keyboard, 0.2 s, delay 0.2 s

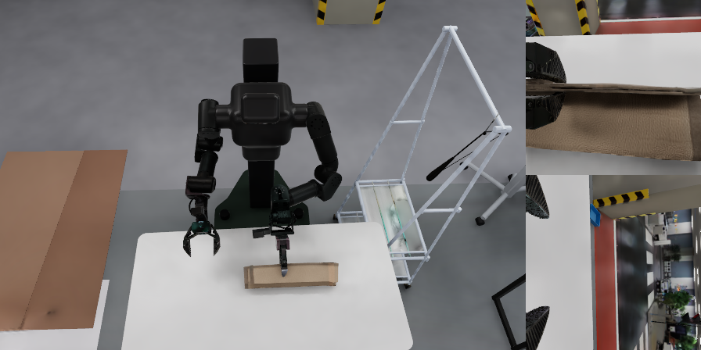R -259 1534 670, 7 28 -96, -100 4 -6, 94. L 89 1611 643, 5 69 -72, -5 72 69, 9. Camera 1692, 0 81 59, 100 0 0

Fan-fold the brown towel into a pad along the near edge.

L> a12 w24 i2 x9
